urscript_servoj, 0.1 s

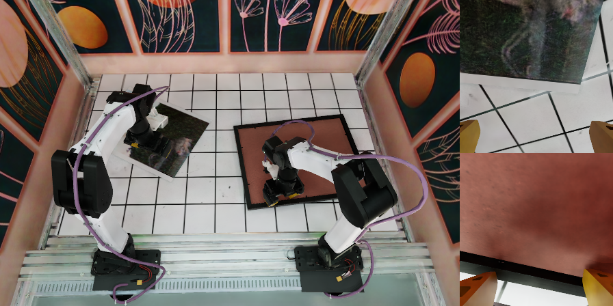R joints 31 95 53 -58 -6 6, 188 -180 26, -20 0 -98, 37 -92 -8, 62. L joints -10 101 84 -70 0 11, 327 243 124, 5 -1 -100, -37 -93 -1, 78. Camera -165 1 948, 50 -1 -87, -2 -100 0
servoj([0.5453, 1.6657, 0.9332, -1.0102, -0.1054, 0.1095]) # right
rq_move(85) # right
servoj([-0.1831, 1.7567, 1.4701, -1.2286, 0.0070, 0.1897]) # left
rq_move(40) # left

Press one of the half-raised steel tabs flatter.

servoj([0.5119, 1.6797, 0.9150, -0.9687, -0.1046, 0.3120]) # right
rq_move(37) # left
